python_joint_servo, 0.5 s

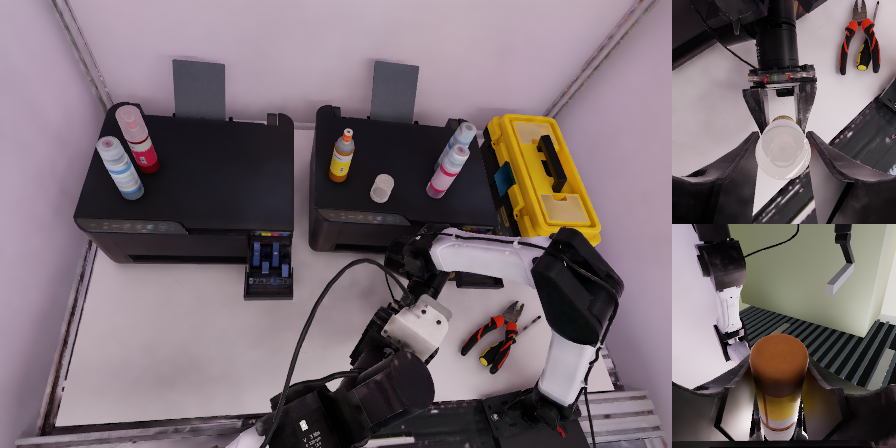R joints 36 119 71 -75 -71 60, 134 -1 149, -70 66 -27, -70 -71 9, 35. L joints -75 59 53 -24 -21 -17, 135 9 244, 56 -69 -47, -75 -66 8, 37. Camera 36 211 821, 46 -22 -86, -20 -97 15
right.servo_j([0.623, 2.074, 1.236, -1.317, -1.241, 1.053])
right.gripper.move(0.035)
left.servo_j([-1.302, 1.037, 0.920, -0.420, -0.367, -0.288])
left.gripper.move(0.037)

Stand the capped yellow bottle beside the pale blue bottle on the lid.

right.servo_j([0.613, 2.072, 1.234, -1.306, -1.224, 1.066])
right.gripper.move(0.000)
left.servo_j([-1.210, 1.019, 0.913, -0.401, -0.226, -0.206])
left.gripper.move(0.000)
